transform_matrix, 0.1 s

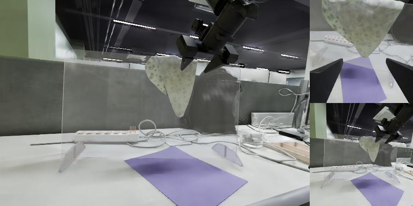R 357 8 346, 78 -2 -62, -3 -100 0, 86. Camera -55 315 270, 92 -39 -8, -38 -92 5
matrix: 0.620 -0.026 0.784 0.357 -0.017 -1.000 -0.021 0.008 0.785 0.000 -0.620 0.346; gripper: 0.086

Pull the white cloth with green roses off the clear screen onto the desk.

matrix: 0.532 -0.149 0.833 0.373 -0.083 -0.989 -0.124 0.010 0.843 -0.003 -0.539 0.396
